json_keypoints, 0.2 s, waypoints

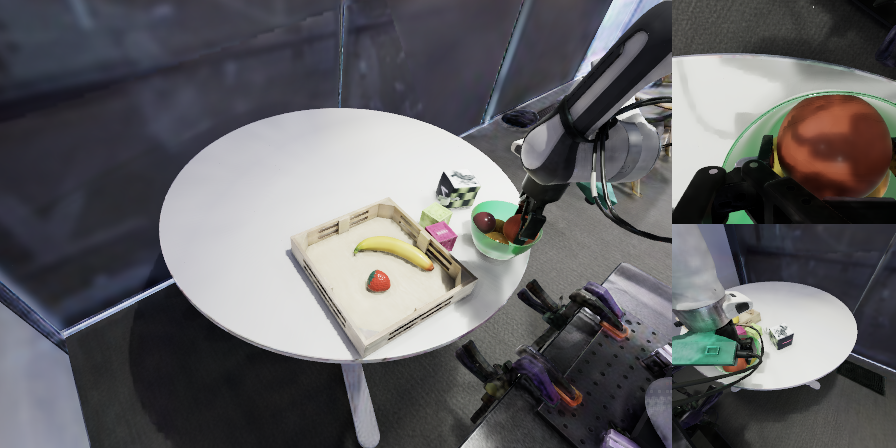R 382 -168 66, 0 0 -100, -53 85 0, 81. Camera 217 496 613, 55 -44 -70, -61 -79 2
{"arm": {"points": [382.4, -167.7, 186.5, 409.2, -211.0, 66.6, 355.4, -125.2, 66.3]}}

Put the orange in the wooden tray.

{"arm": {"points": [382.4, -167.7, 186.5, 398.6, -194.1, 66.5, 366.0, -142.1, 66.4]}}
